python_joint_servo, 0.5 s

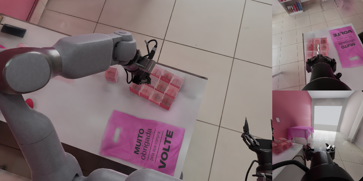R joints -97 64 72 135 36 -35 -25, 420 -332 147, 94 23 -27, 25 -97 2, 88. L joints 102 66 -54 -104 -77 4 39, 448 87 78, 3 -35 -94, -98 15 -9, 2. Camera 104 26 1110, 28 9 -96, 32 -95 0
right.servo_j([-1.697, 1.114, 1.254, 2.354, 0.630, -0.609, -0.437])
right.gripper.move(0.088)
left.servo_j([1.776, 1.147, -0.934, -1.807, -1.338, 0.075, 0.687])
left.gripper.move(0.002)

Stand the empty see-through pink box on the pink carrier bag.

left.servo_j([1.728, 1.144, -0.941, -1.797, -1.354, 0.087, 0.741])
left.gripper.move(0.000)
